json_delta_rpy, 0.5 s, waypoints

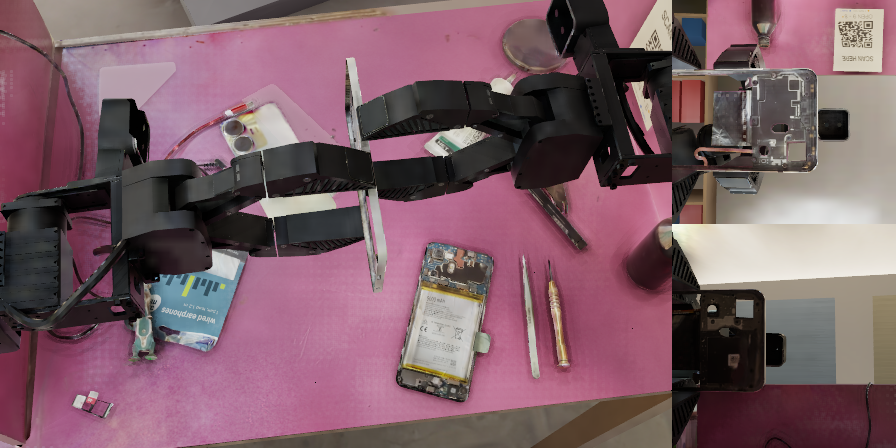R 442 -14 272, 0 100 1, -1 1 -100, 76. L 403 -15 272, 0 -100 0, 1 0 100, 76. Camera 154 41 773, 42 -5 -91, -13 -99 0

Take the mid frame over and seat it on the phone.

{"right": {"position": {"x": 0.0, "y": -0.1, "z": -0.1}, "grip": 0.58}, "left": {"position": {"x": -1.2, "y": -0.4, "z": 0.2}, "rotation": {"roll": 0.0, "pitch": 0.1, "yaw": -0.1}, "grip": 0.85}}
